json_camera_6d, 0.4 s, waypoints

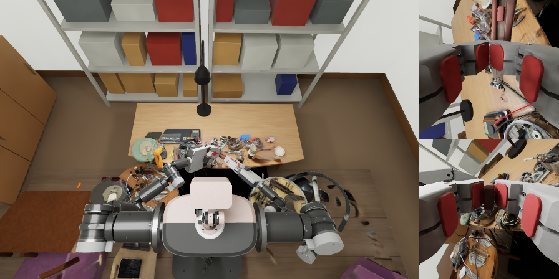R 111 118 1424, -65 -53 54, 54 17 82, 18. L 53 81 1445, 64 -15 75, -25 88 39, 10. Camera 1494, 1 -46 -89
{"right": {"position": [0.111, 0.118, 1.424], "rotation": [0.527, -0.830, -0.181, 0.545, 0.167, 0.822], "gripper": 0.018}, "left": {"position": [0.053, 0.081, 1.445], "rotation": [0.727, 0.442, -0.525, -0.253, 0.884, 0.393], "gripper": 0.010}}

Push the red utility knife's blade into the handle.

{"right": {"position": [0.109, 0.116, 1.425], "rotation": [0.532, -0.829, -0.174, 0.541, 0.175, 0.823], "gripper": 0.018}, "left": {"position": [0.054, 0.082, 1.445], "rotation": [0.727, 0.442, -0.526, -0.254, 0.884, 0.393], "gripper": 0.010}}
